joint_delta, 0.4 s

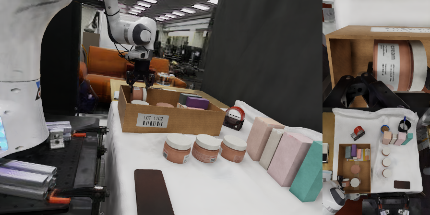R joints 69 32 -17 -118 13 147 131, 364 464 106, 3 0 -100, 100 2 3, 70. Camera 183 -450 347, 31 90 -31, 95 -27 19

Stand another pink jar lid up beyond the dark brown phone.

R490270448361422484409460
